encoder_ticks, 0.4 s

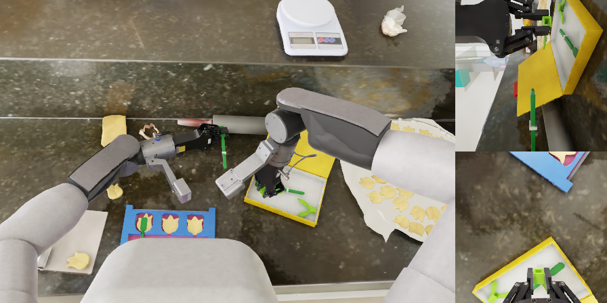R joints 118 40 -127 -98 28 16 69, 410 -172 71, -1 0 -100, 87 49 -1, 14. L joints -59 18 80 -47 39 -40 25, 572 -87 86, 31 -95 0, -1 0 -100, 2. Camera -7 11 846, 56 -11 -82, -6 -99 9
3393,2498,599,935,2367,2234,2838,14,1375,2257,2953,1509,2492,1593,2330,2

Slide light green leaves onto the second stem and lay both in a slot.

3418,2452,583,942,2340,2067,2837,0,1375,2257,2953,1509,2492,1593,2330,0
